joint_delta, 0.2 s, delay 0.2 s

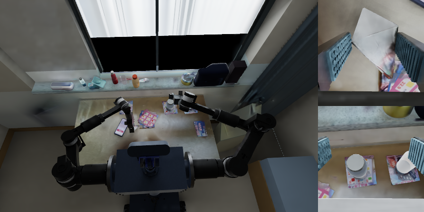R joints 7 50 -105 52 77 73, 572 -220 320, 72 -6 -69, -9 -100 0, 83. L joints 15 72 -69 102 -80 38, 424 155 55, 0 0 -100, 100 0 0, 52. Camera -133 -28 1413, 49 -3 -87, -5 -100 1

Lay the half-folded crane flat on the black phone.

R500500500500500500501 L504371448491520570498
